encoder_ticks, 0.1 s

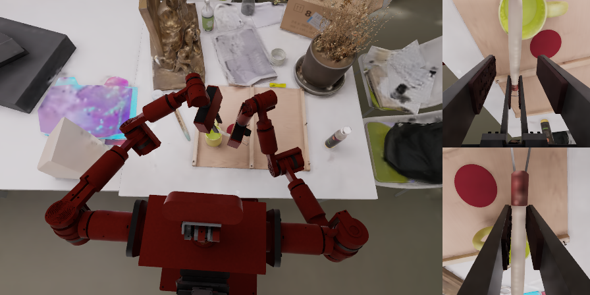R joints 158 -111 -101 -64 11 129 135, 403 -75 153, 4 13 -99, -97 25 0, 12. L joints -158 -111 146 -62 -58 100 -146, 424 -4 209, -7 -26 -96, 97 -25 0, 40. Camera -2 -32 1166, 33 1 -94, 6 -100 1
3850,786,903,1316,2169,3514,3586,12,255,786,3708,1340,1389,3191,384,40

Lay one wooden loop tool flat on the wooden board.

3850,786,903,1316,2169,3514,3586,0,252,784,3706,1345,1386,3192,388,40
